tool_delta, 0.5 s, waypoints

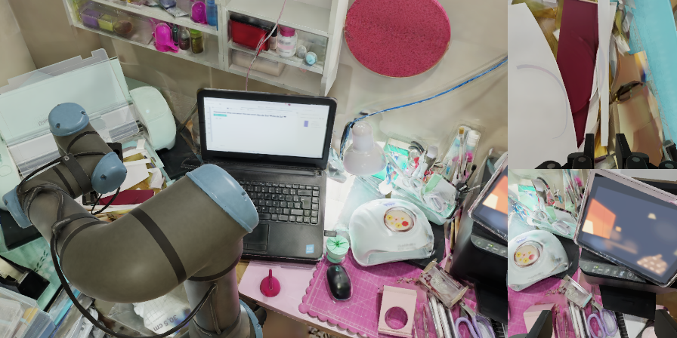R 526 752 492, 11 88 45, 96 1 -26, 87. L -399 1005 735, -8 99 9, 22 10 -97, 22. Camera 1174, 0 77 64, 100 0 0

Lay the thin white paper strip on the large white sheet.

L501503560500500500501
